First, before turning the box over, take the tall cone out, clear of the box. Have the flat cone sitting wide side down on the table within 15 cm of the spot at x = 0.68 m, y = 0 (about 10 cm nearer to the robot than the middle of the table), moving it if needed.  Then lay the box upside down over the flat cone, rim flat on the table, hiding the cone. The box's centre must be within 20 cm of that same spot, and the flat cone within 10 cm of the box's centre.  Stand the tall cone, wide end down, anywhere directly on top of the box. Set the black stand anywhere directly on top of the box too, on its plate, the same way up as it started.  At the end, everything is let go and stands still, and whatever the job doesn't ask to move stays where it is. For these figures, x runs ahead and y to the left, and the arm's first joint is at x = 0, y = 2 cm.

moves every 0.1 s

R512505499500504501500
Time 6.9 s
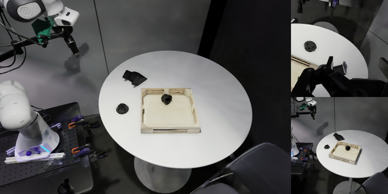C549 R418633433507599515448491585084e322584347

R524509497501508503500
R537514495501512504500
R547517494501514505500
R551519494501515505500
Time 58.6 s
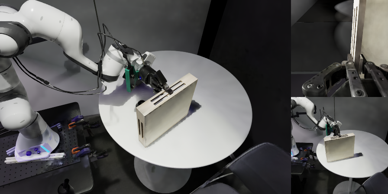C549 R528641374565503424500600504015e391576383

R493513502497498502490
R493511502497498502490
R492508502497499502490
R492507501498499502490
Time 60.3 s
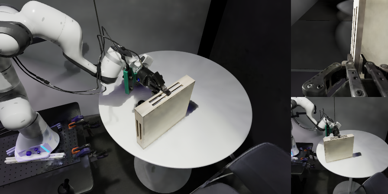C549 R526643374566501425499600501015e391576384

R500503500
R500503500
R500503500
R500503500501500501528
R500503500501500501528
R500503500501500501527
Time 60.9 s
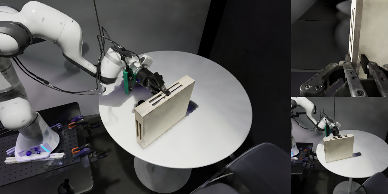C549 R526644374566502425498600501027e391576384

R502499501501500500519
R503496503501499500511
R503495503
R503495502
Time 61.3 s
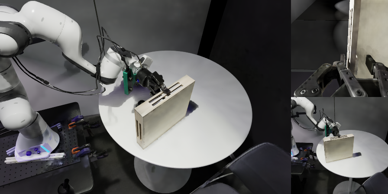C549 R526645374566503425498600502042e391576383

R502496501
R502498501
R502499501
R502500501
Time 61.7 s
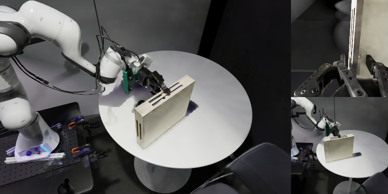C549 R526644374566503425498600502042e390576383

R502500501
R502500500
R502502500503500503506
R502503500507501507506
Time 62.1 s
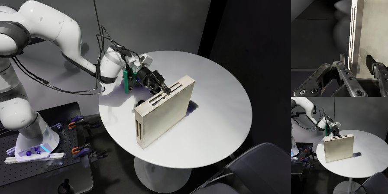C549 R526644375566505425496600504046e390575383

R502504498513501511515
R502502496517501514510
R501501495519500516518
R500501494520500517510
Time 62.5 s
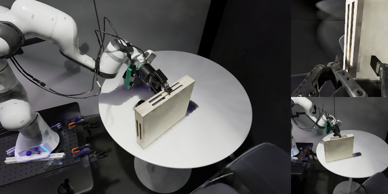C549 R527646375564527428482596520063e388574380

R499502495520500517518
R499504496520501517510
R499506496519501518509
R499508497519501518500
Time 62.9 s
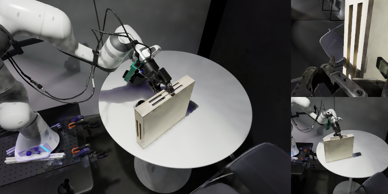C549 R527646374556553437465585540078e385573376

R500509497519500518500
R500509497519500518500
R500510496519501518500
R501510496519501518500
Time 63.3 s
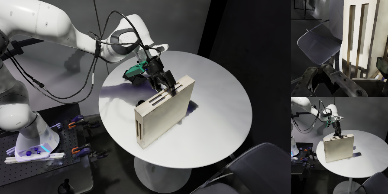C549 R527647374545575451451566557078e385573374

R502511497518501518500
R503513497518501519500
R503515497516501519500
R502516498514502518500
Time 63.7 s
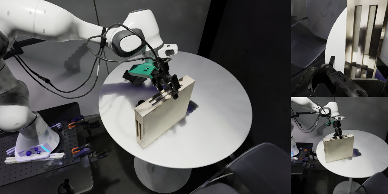C549 R527647374533589469441545568078e388574374

R501516499511502516500
R500516500508502515500
R492514508505502512491
R485512516502502509491
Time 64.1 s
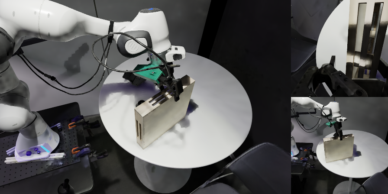C549 R528648374525594478438533571072e392575374

R476511525500502507487
R468510531499502506494
R460510535499503505494
R454511535498504504500
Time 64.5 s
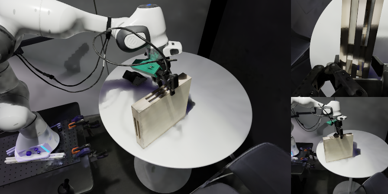C549 R524648384523595480436531570062e390574375

R450515533494504500494
R448518531490505497494
R453519525490505496500
R455521525488504493460
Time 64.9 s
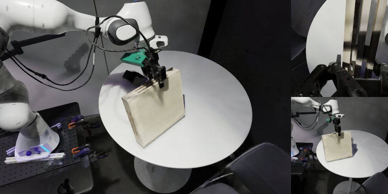C549 R514650395527592473438538568055e383572375

R458523523486504490460
R463522518487503490460
R462526519486503489460
R462529519485503488460
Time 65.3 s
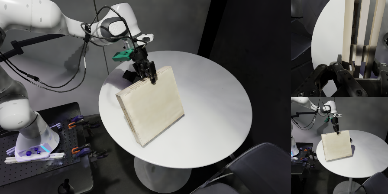C549 R506654404537584461443554562053e378571376

R466527515487504489490
R466531515486504489490
R466533515485504488490
R469531511486505490490
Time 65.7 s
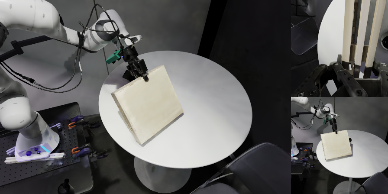C549 R499660412548573451450568553053e376571378

R470535511485505489490
R472538511485506487490
R476536508486506488490
R478540507485506487490
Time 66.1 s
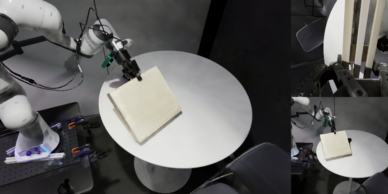C549 R492668418555560442458580543053e379573383

R480544507484506486490
R484538502487505488490
R488544499488505489514
R493548495490505490511
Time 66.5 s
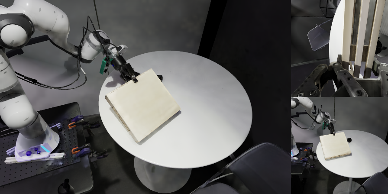C549 R487678422560547435467588534056e385576391

R496540492493505492511
R499539492494504494511
R501534494495503494500
R502530497496502494507
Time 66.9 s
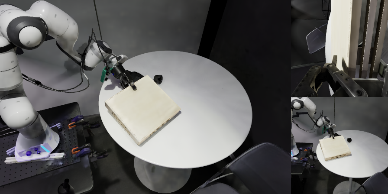C549 R485692421559544433469590531070e391580397

R502529498497502494500
R501525501497502495505
R500521504497502495500
R496512509498502495500
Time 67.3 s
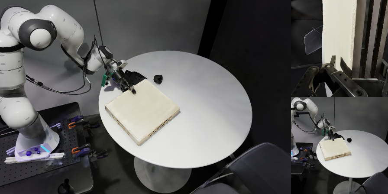C549 R484700422559543432470590531075e395584402

R492504514498501495500
R493499511498501495500
R489499511498502496500
R488499509498503496500
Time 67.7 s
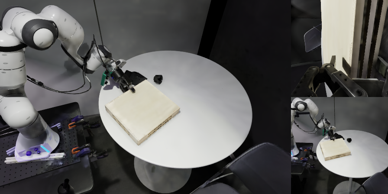C549 R483701426561543433470590531075e395585403

R488499508498503496500
R490499504497503496500
R491499503497503496500
R491500502497504496500
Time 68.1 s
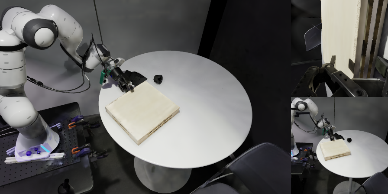C549 R481701429561542433470591530075e395585405

R490501502498504496500
R490501503498504497500
R489501503498504497500
R491501501498504497500
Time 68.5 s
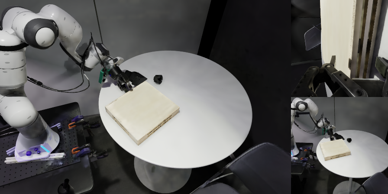C549 R479701431561542433470591530075e395586405

R493501498498504496500
R495501496498504496500
R496501495497504496500
R496500495497504497500
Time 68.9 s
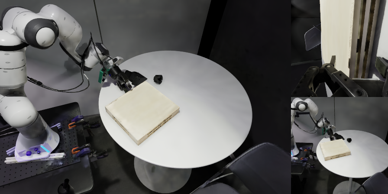C549 R479701431561542433471591530075e395586406

R496500496498503497500
R496501497498503497500
R497501498
R498502499
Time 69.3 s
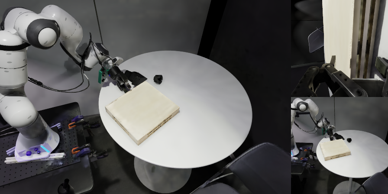C549 R478700431560539430475592529075e395587407

R499503499
R500503499
R500503499
R500503499
R496494504502500500500
R492484509504501500500
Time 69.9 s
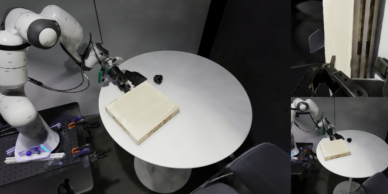C549 R477700431560538430475592529075e395587407

R493467513510504496500
R496449516516506493500
R503436518520508490500
R508429520522510489500
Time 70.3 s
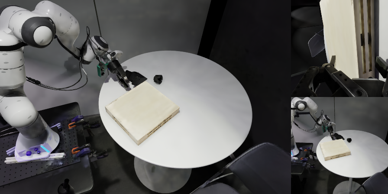C549 R477691437557545431483588544075e392584404

R515435524523511489500
R521443528523511489500
R527458530522512490505
R531470532521512491505
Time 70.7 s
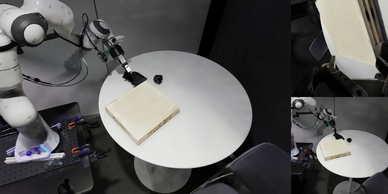C549 R481676445554554436499577564078e389581401

R528480527516510493500
R532490529515510494500
R535497532516510493500
R533499530514509494500
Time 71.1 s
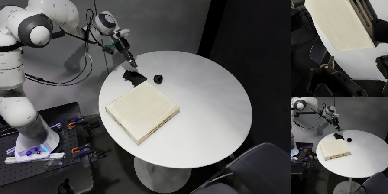C549 R488673453551560439511566574080e393584404

R536503532515510494500
R538506534516511494500
R535505530514510495500
R537510530515510494500
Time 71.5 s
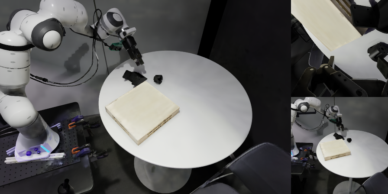C549 R496676461548566442523554581080e399590409

R538513531516511494500
R534512527514510494500
R534516525514511494500
R533518523514511494500
